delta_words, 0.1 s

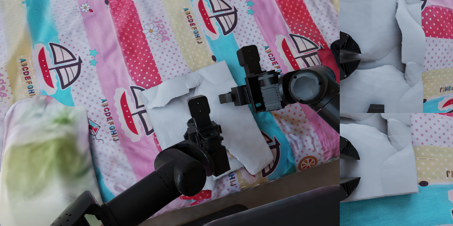R 182 892 340, -31 91 27, 92 21 33, 30. L 80 884 254, -9 83 55, 96 -7 26, 9. Camera 929, 0 95 31, 100 0 0

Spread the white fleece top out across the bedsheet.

R tipaway 0 L left 3 up 7 tipaway 0 close 9
